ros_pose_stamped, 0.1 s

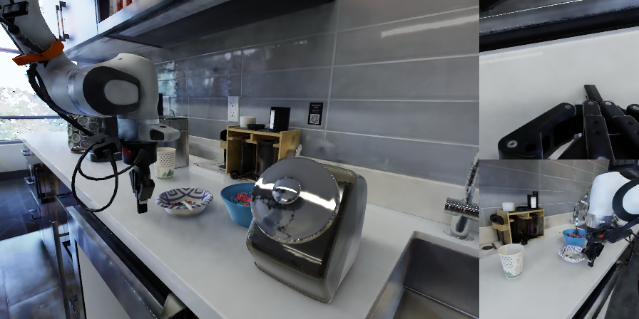R 374 25 27, -2 1 -100, 43 90 0, 1. Camera -6 -442 280, 86 46 -22, 48 -88 3
pose: {position: {x: 0.3736, y: 0.0250, z: 0.0272}, orientation: {x: -0.219, y: -0.976, z: -0.002, w: 0.009}}
gripper: {position: 0.0008}

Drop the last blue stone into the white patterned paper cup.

pose: {position: {x: 0.3697, y: 0.0240, z: 0.0648}, orientation: {x: -0.218, y: -0.976, z: -0.003, w: 0.005}}
gripper: {position: 0.0000}
